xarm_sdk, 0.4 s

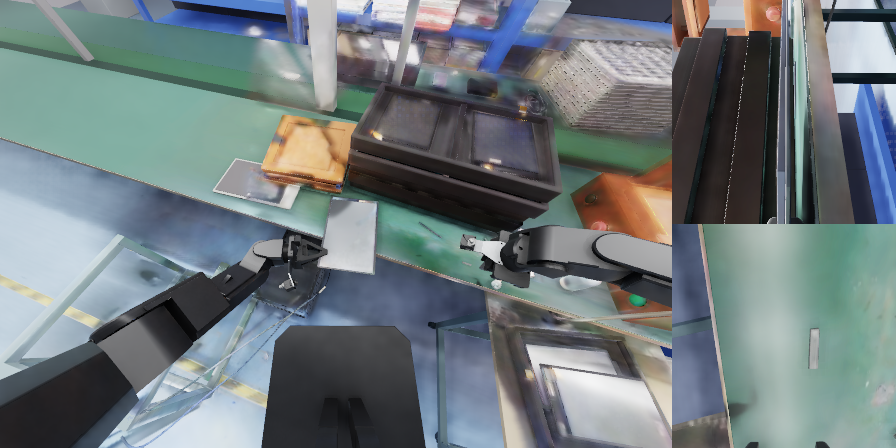R 390 -331 90, 20 -3 -98, 91 -36 20, 18. L 450 62 15, 2 -100 0, 0 0 -100, 3. Base. Camera 217 24 581, 50 1 -87, 0 -100 0
right.set_servo_cartesian([389.8, -330.8, 90.3, 168.6, -2.7, 69.3])
right.set_gripper_position(151)
left.set_servo_cartesian([449.8, 62.4, 14.7, -89.8, 0.0, -178.6])
left.set_gripper_position(26)
base.move(0.0, 0.0, 0.0)

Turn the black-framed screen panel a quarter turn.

right.set_servo_cartesian([389.6, -330.6, 90.3, 168.6, -2.7, 69.3])
right.set_gripper_position(154)
left.set_servo_cartesian([427.8, 47.1, 9.3, -90.5, -0.1, -163.6])
left.set_gripper_position(0)
